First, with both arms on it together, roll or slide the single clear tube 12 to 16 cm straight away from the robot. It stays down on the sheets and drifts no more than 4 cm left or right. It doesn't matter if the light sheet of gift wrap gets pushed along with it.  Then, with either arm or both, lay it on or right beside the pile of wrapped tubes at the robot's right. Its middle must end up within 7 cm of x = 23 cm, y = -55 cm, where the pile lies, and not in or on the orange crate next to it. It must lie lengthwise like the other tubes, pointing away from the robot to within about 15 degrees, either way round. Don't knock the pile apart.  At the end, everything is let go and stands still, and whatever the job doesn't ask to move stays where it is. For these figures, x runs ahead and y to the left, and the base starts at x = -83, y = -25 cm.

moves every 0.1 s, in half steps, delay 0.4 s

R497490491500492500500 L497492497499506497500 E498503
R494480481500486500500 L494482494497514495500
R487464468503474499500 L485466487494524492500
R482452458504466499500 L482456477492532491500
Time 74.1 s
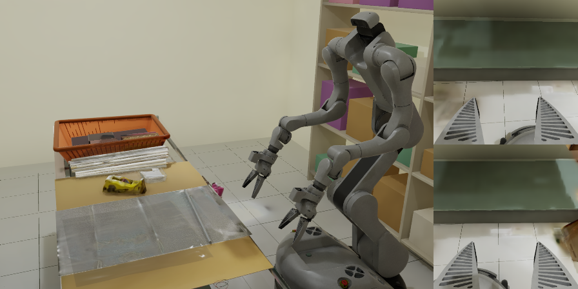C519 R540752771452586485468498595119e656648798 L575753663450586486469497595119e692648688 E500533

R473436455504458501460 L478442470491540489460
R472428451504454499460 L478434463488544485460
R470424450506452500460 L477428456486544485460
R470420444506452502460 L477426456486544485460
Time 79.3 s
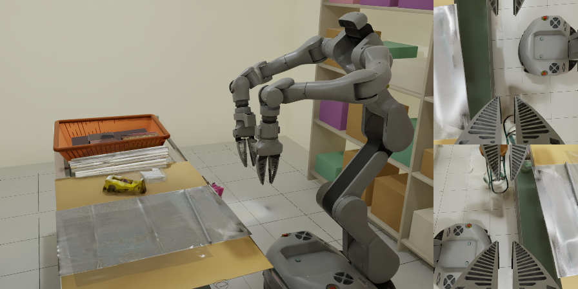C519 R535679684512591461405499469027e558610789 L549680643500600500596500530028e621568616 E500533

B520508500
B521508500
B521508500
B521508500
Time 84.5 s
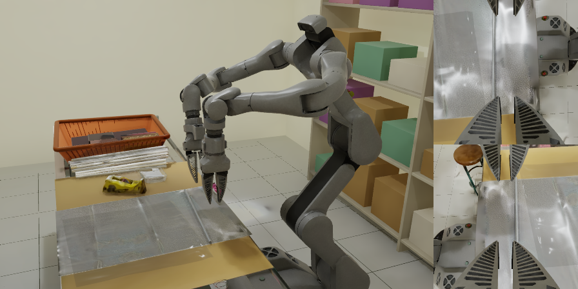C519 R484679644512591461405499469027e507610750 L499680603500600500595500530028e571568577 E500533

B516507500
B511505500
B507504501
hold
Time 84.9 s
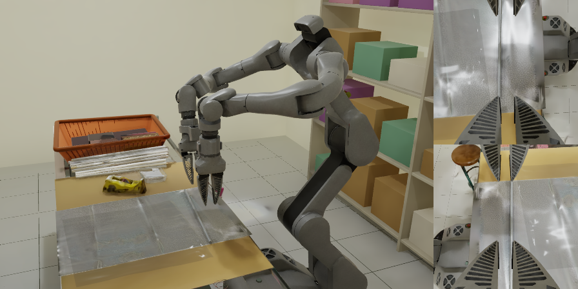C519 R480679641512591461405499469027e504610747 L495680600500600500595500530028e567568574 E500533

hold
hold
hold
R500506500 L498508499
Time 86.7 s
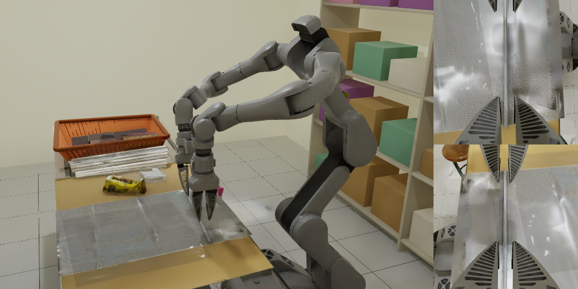C519 R476692641510591460404498472027e504615747 L489695598500600501596499527028e558568575 E500533

R501508498 L506512502e492490504
R503506499 L506508502e494488504
R503504499 L490492499
L494496500
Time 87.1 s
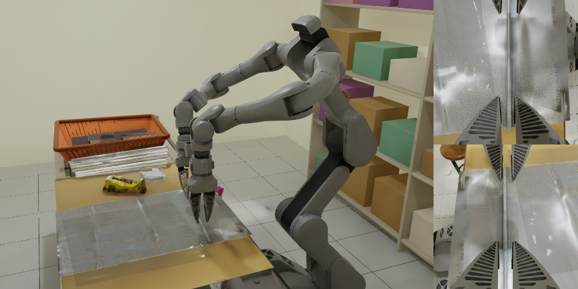C519 R476695641510591460404498473027e505616747 L488697598500600501596500527028e557569576 E500533

hold
hold
hold
hold
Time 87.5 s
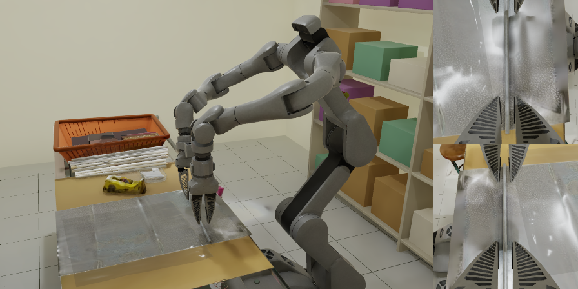C519 R476695641510591460404498473027e505616747 L489698598501600501596499527028e556568577 E500533

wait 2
R500502500
R500504500 L500504500
R502506501 L500504500
R502506501 L502506501
R502506501 L502506501
R500506500 L504508501
R499506502 L504508501e494492504
R501506503 L504508501e494490504
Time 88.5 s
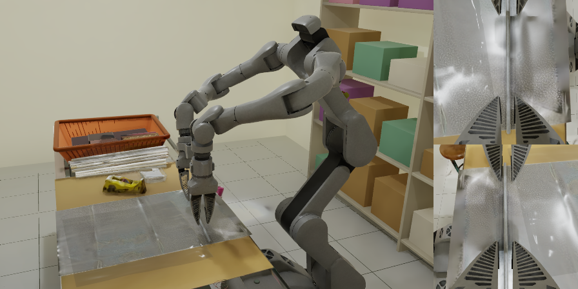C519 R477696641510591460404498473027e506617747 L488698598500600501596500527028e556568577 E500533

R501508503 L496500499
R502508501 L500504500
R500508500 L504508499
R499508502 L505510497
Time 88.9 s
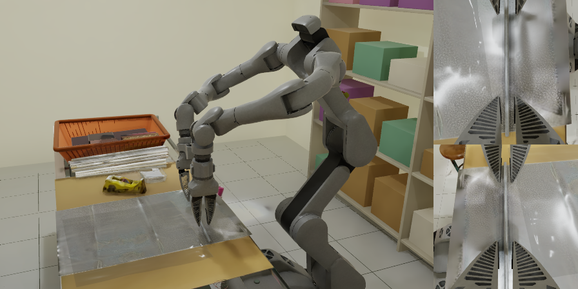C519 R477697641510591460404498473027e506617747 L489700599500600501596499527028e556568577 E500533

R499506502 L506510500
R499506502 L508510501
R499508502 L508512501
R502510501 L508512501
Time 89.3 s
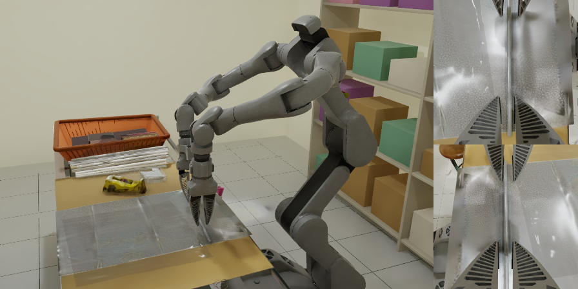C519 R477698641510591460404498473027e506618747 L488700598499600501596500527028e555567578 E500533

R502506501 L508510501
R502506501 L506510500
R499508502 L506512500
R499508502 L506510500
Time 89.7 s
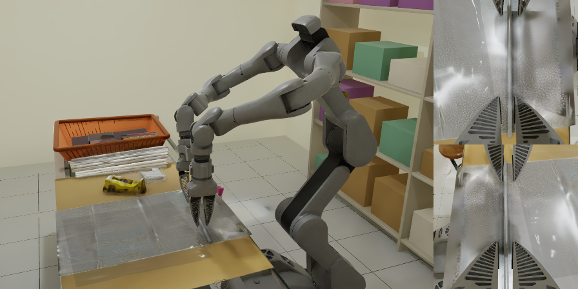C519 R477699641510591460404498473027e506618747 L488700598499600501596500527028e555568578 E500533

R500506500 L506508500
R502506501 L504508499
R502508501 L504508499
R499508502 L504510501
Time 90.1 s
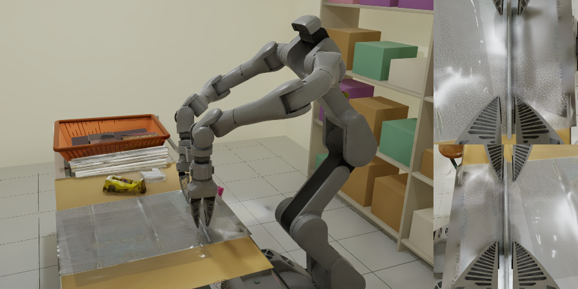C519 R477700641510591460404498473027e507618747 L488702598500600501596500527028e555568578 E500533

R499506502 L504508501
R500506500 L504508499e495494503
R502508501 L504508499e495494503
R502508501 L496500499
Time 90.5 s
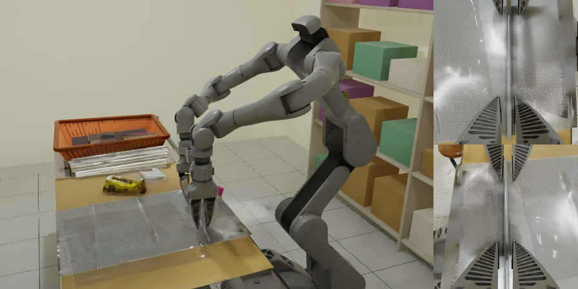C519 R477701641510591460404498473027e507619747 L488703598500600501596500527028e555569578 E500533

R501508503 L498500499
R499508502 L500504500
R499508502 L500506500
R500508500 L502508501
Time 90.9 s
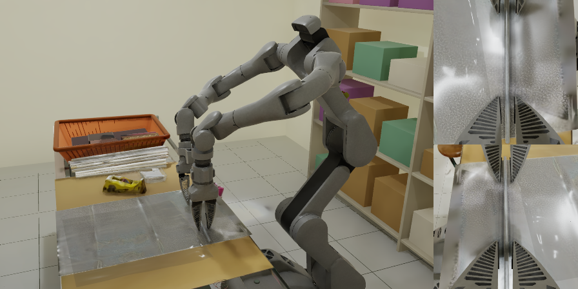C519 R477702641510591460404498473027e507619746 L489704598500600501596499527028e554569579 E500533

R500506500 L504506501
R502506501 L504506501
R501508503 L504508501
R500500500 L500500500
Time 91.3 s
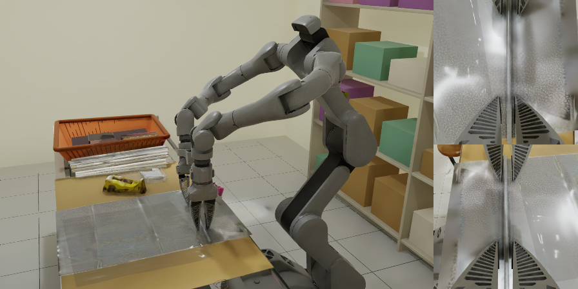C519 R477703641510591460404498473027e507619746 L488705598500600501596500527028e554569579 E500533

L500500500
hold
R501498503
R501496504
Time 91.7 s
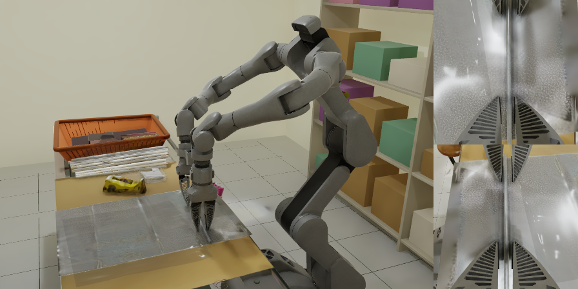C519 R477703641510591460404498473027e508619746 L488705598500600501596500527028e553569579 E500533

R501496503
R499498504
hold
hold
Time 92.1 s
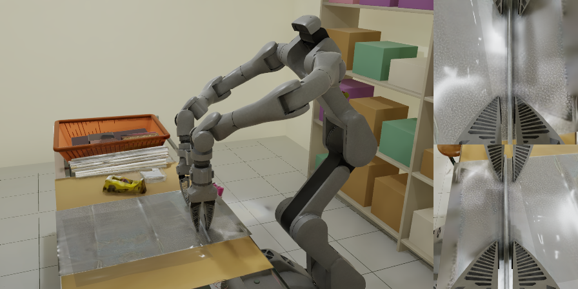C519 R477703641510591460404498472027e508619746 L488705598500600501596500527028e553569579 E500533

R497494501500500500483 L506498502500500500483
R496490501500500500483 L509494503500500500483
R492492499500500500494 L503494499499500502494
R490496499 L494498492
R485498495 L487500489
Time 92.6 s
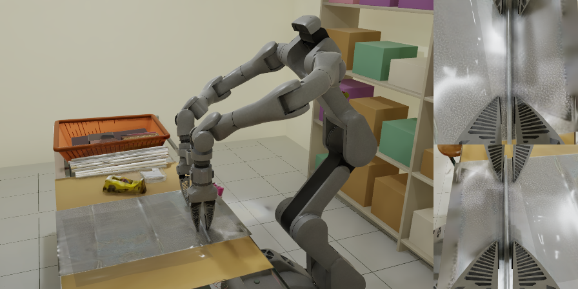C519 R477703641510591460404498472022e508619746 L488705599500600501596500527022e553569579 E500533

R482498492499500502500 L479500489
R474498489 L472500490499500502500
R468498487499500504500 L466500489499500504500
R461498485498500506500 L462500487
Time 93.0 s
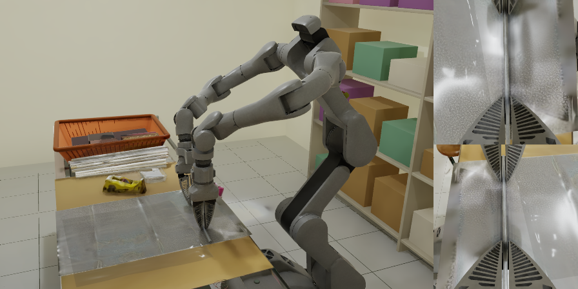C519 R475702641509591460404498473010e507619746 L489705599500600501596500527010e554569579 E500533

R459498484498498506500 L460502487499500504500
R455498483498498506500 L456502485
R457498483498500506500 L457502483497502503500
R459498484 L457502483496502505500
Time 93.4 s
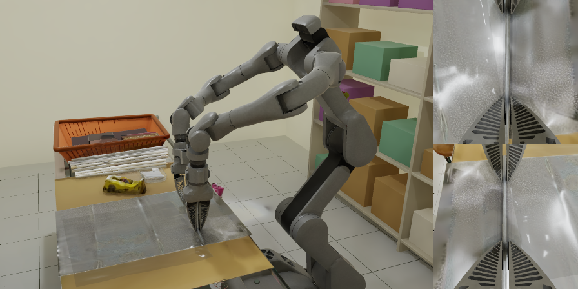C519 R470702639508591460404496473010e506618743 L483704596498600501596501528010e551569581 E500533

R457498483498500506500 L458502486
R455496483498498506500 L458502486499500504500
R457498483498498506500 L458502486
R457496483498500506500 L461504485499500504500
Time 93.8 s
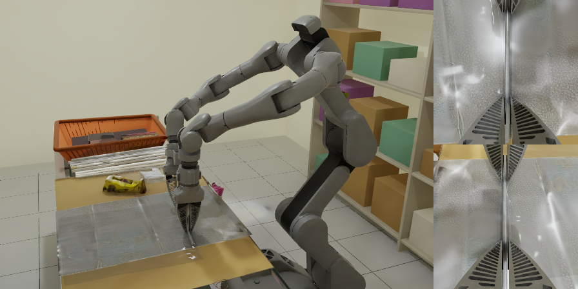C519 R462702636504591459404492473010e505616739 L475704593496600500596504528010e547570584 E500533

R461496483498500506500 L458504486
R463498485 L464504488497502503500
R465498486501498504500 L468502489
R472496489501498504500 L473502491
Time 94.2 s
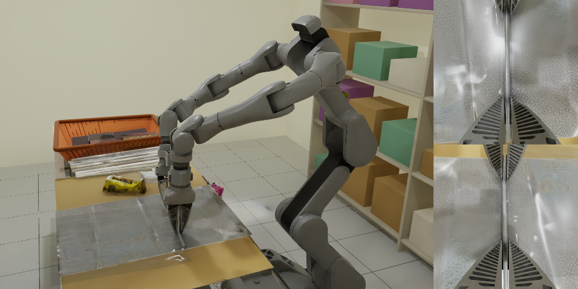C519 R453702633501590457404489473010e505614734 L466704590494600500596506528010e543572589 E500533

R479494489 L479502493499500502500
R485498493 L487504496
R491498495499500502500 L491504495
R497502497499500502507 L496502499499500502508
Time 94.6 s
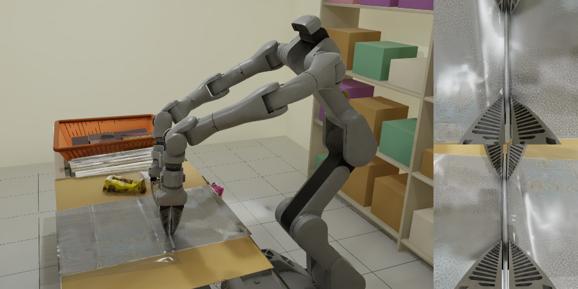C519 R446702631499590457405486473010e505613728 L459704588492600499596508527010e540574594 E500533

R496506499499500502507 L500500500499500502508
R497508501 L499500496
R499510502 L496498492
R500506500500500500496 L496498494
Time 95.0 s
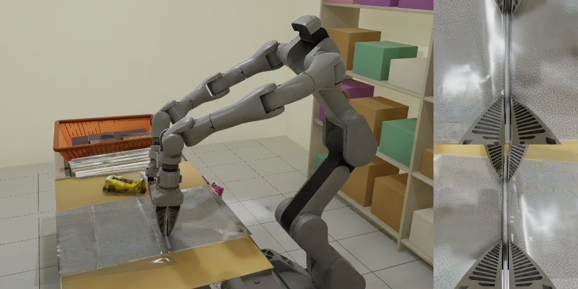C519 R444701629498590457405485473012e505612725 L456704588491600499596509527012e538575596 E500533

R502504501500498500496 L496498494
L497498495
R499504502 L499500496
L499500497e496496507
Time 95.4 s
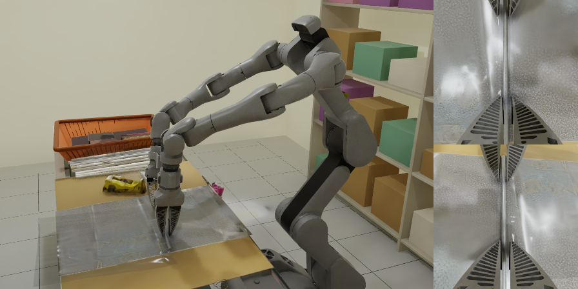C519 R443702629497590457405484473016e506612725 L457705588491600499596509527017e538575596 E500533

Le493496508
R502502501500500500487 L497496503500502500515
R503502499500500500487 L499500502501502498515
R503500499500500500495 L502502501501500498508
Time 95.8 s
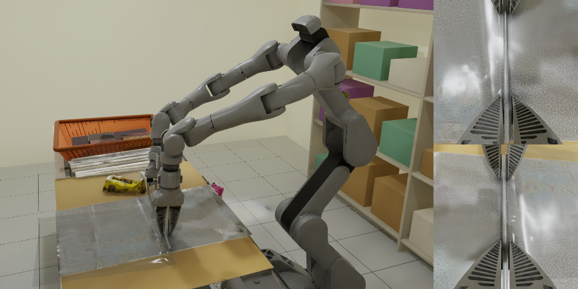C519 R443703629497590456405484473013e506612724 L457705587490600498596510528017e538575596 E500533

R499500502500500500495 L504504501
R499500502500500500495 L504502501
hold
hold
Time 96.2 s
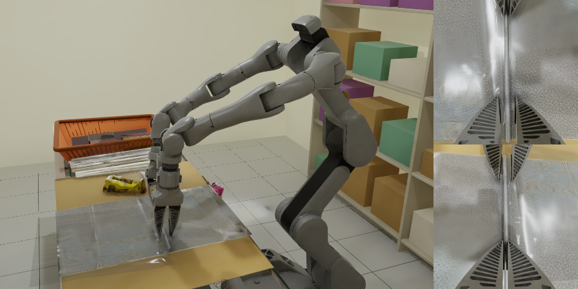C519 R443703629497590456405484473005e506612724 L456704587490600498596510527031e538574597 E500533

hold
hold
hold
L502482501
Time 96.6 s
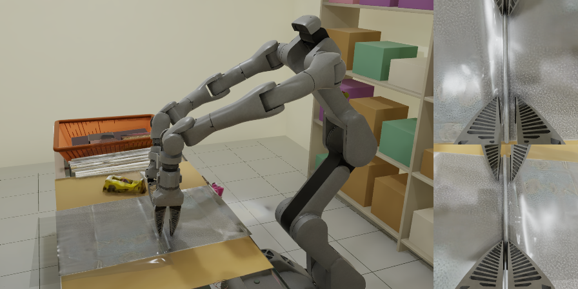C519 R443703629497590456405484473005e506612725 L456704587491600499596509527031e538573596 E500533

L506462502
R503484503500502500495 L532440500
R504466506500504500495 L555428500501500496500
R504438520501512498495 L590436495502500494500
R502418530501520498495 L618452495501500492500
R489414564501532498495 L616464495503498492500
R478420592499542497495 L597468495503498492500
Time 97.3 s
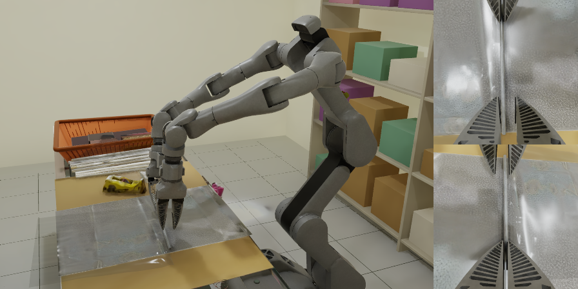C519 R444701630497590457405484473005e505612727 L461696588492600499596508527031e542568590 E500533

R470448614499546496495 L573476495502498494500
R471472623502548494495 L552480496
R469488623502548494495 L533488496501500498500
R470496621500548494495 L520492496
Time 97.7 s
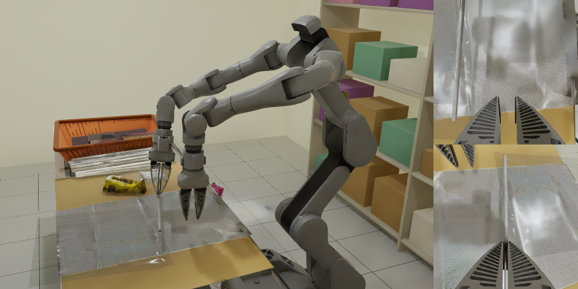C519 R443685638491590457402485490005e502610738 L482688588497600500596503527031e556558578 E500533

R467504618499548491495 L509496497
R450496623499550496495 L505498497e496484505
R433486629499556497495e494460568 L503500497e491484508
R426486638499560497495e502474558 L489490501
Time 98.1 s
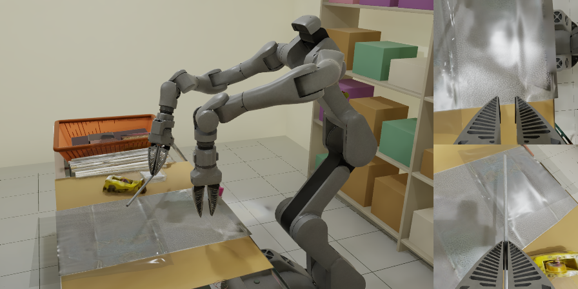C519 R436678661480590462404488524005e502612751 L492685588500600501596500527031e563555573 E500533

R422488638497562497495e509490543 L493496502
R427498628497556497495
R443514614497550497495
R448516603497550497495
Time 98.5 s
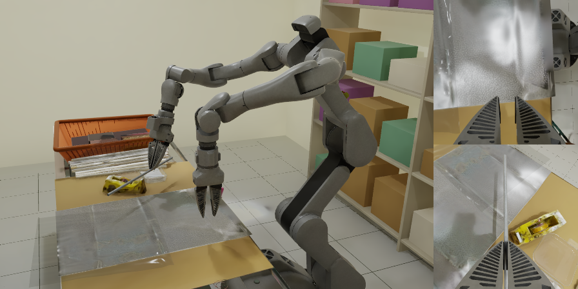C519 R430679681473591468415493552005e502608762 L494685587500600501596500528031e563553574 E500533

R455516590497544495495e504492518
R458512574496536494495e499482521 Le494490506
R452490562496530501495 Le493488508
R464492545497522501495 L492490499
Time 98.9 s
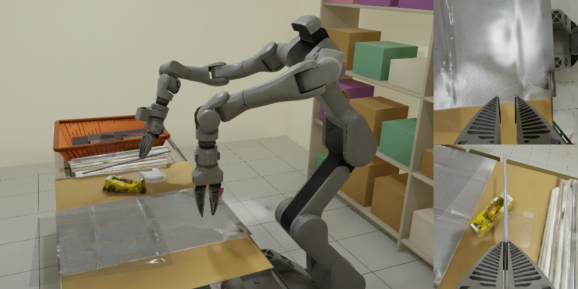C519 R416677707464591479442495581005e504608768 L493684588500600501596500527031e563553574 E500533

R479496525497514501495
R485494514497510501495e497482516
R492496506497506501495e497482516
R482482502
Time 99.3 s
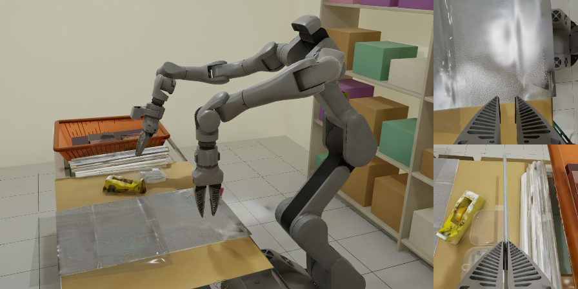C519 R409680721462592486462498592005e505607771 L493685588500600501596500527031e563552574 E500533

R491486495
R494490494
R494492494
R494492494
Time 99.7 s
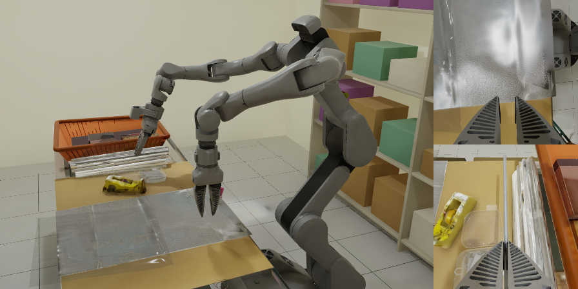C519 R408681725462592489467498594005e505605773 L493684587500600501596500527031e563552574 E500533

R496494494
R497496497
hold
hold
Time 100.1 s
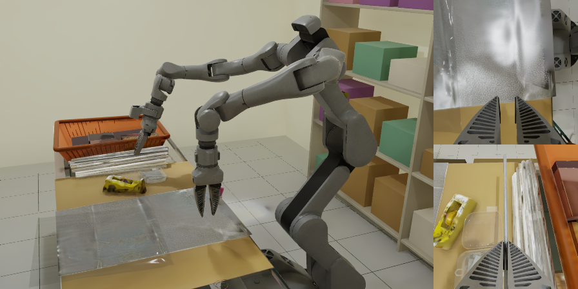C519 R407681725461591488467498594005e505605773 L493684587500600501596500527031e563551575 E500533

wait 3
R502514501
R506530502500502500495
R509556510503504499495
R513574511503504499495
R514578509
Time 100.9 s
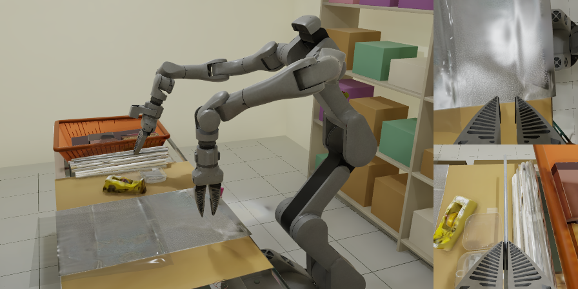C519 R406680724461591487468499595005e505605773 L493684588500600501596500527031e563551575 E500533

R511572510
R508556509
R506546508
R506536506
